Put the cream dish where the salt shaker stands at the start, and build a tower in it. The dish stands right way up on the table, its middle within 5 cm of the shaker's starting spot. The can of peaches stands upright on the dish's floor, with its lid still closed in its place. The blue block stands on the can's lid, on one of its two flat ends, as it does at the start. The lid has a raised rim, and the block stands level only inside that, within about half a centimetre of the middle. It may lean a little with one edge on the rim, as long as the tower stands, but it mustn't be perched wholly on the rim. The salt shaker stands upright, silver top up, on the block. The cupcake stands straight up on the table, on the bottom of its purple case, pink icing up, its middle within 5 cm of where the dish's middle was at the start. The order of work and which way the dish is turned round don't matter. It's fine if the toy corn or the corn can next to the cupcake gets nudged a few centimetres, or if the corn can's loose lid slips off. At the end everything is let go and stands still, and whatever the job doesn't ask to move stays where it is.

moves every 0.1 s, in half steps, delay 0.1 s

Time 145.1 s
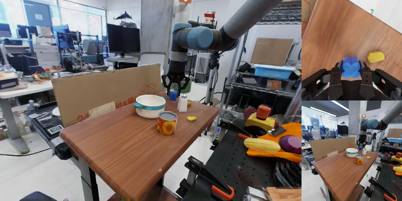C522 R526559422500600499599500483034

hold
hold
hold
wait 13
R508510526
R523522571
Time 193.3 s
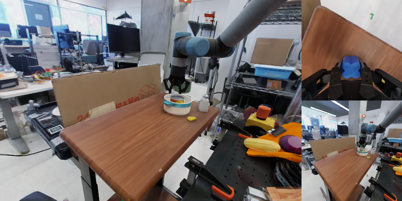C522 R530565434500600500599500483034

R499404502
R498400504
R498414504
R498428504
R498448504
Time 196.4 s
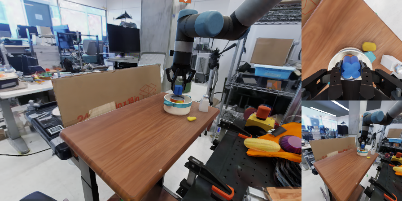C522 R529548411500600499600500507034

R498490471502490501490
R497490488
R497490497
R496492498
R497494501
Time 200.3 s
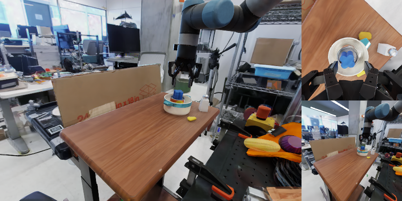C522 R531542405500600499600500499058

hold
hold
hold
hold
hold
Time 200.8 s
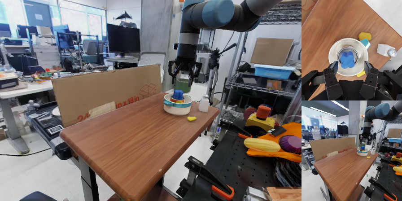C522 R531541406500600500600500500058

hold
hold
hold
R499504497
R499504497
R499504497
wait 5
R538508508500502500500
R623522523500510500500
R706536529500516500500
R726538527502518501500
R684528519502514501500
R622516510502510501500
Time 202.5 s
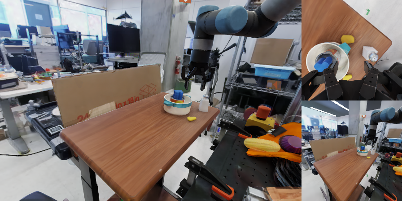C522 R549546408500600499600500495058

R567504505
R535498504
R517494505
R509494504
R505494504
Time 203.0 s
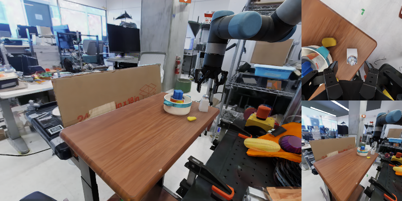C522 R561548409500600499600500492058

R503494503
R499496502
hold
hold
hold
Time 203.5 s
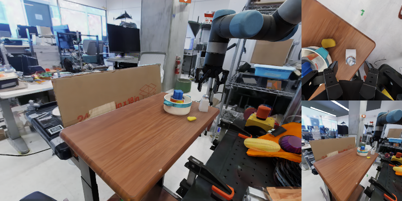C522 R561547409500600500600500492058

hold
R498512499
R498524499500502500500
R498536499
R499546497
R499550497
R500554496
R500554496
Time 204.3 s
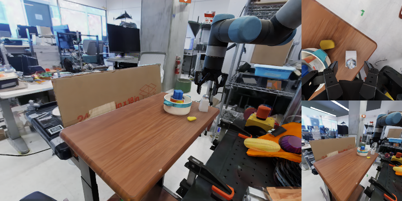C522 R561551410500600501600501491058

R500556496
R500556496
R500556496
R500548496
R500538496
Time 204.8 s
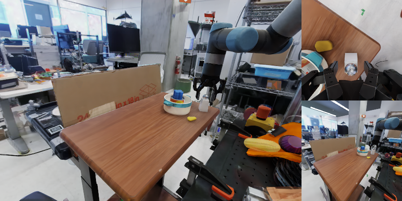C522 R561558410500600501600501491058

R500528496
R500520496
R500514496498500499460
R500510496498500499460
R500508496498500499460
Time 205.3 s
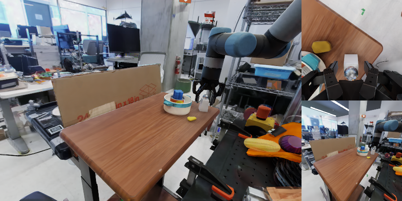C522 R561561410500600501600501491058

R500504496
R499502497500500500460
R501498498500500500470
R501478498500500500470
R501460498500500500470
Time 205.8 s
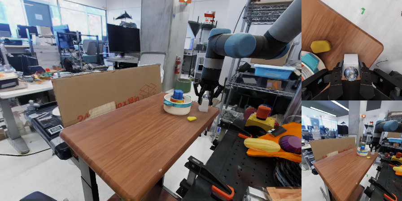C522 R561562410500600500600500491030

R501424498
R500394500
R499374502
R500366504
R500386504
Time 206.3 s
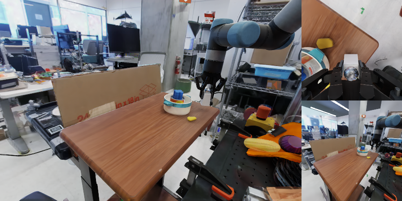C522 R561552409500600499600500491030

R500410504
R500438504
R499460506
R499472506
R499480506
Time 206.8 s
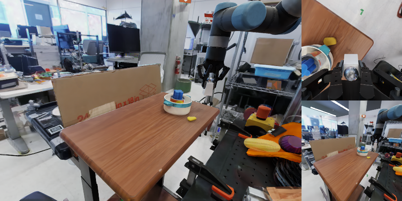C522 R561542409500600499600500491030

R499484506
R499486506
R500488504
R498490504
R499494502
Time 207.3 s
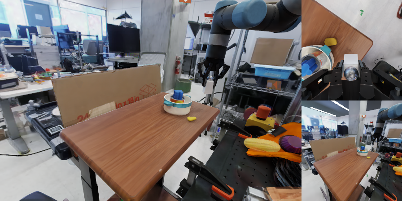C522 R561540409500600500600500491030

hold
hold
hold
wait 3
R459496499498482499490
R370484493498440499490
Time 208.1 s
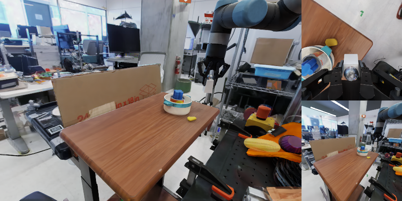C522 R561539409500600500600500491030

R280470478498400499490
R299474480500408500490
R303474471500410500490
R364484476500440500490
R414492482500462500490
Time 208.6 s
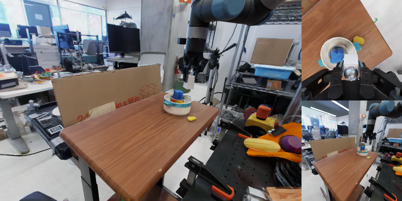C522 R536535407500600500596500529030

R453498488498478499490
R476502494498490499490
R490504498
R496504498
R498504499
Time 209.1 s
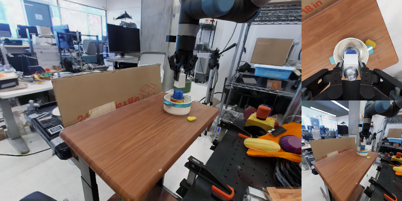C522 R528534406500600500591500541030

hold
hold
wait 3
R502506501
R502512501
R502518501
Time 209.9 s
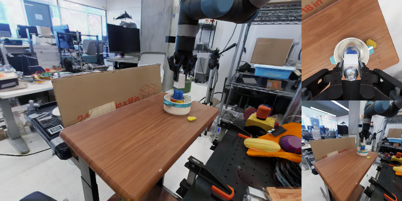C522 R528535406500600499591500541030

R502524501
R503522499
R503520499
R503514499
R503512499
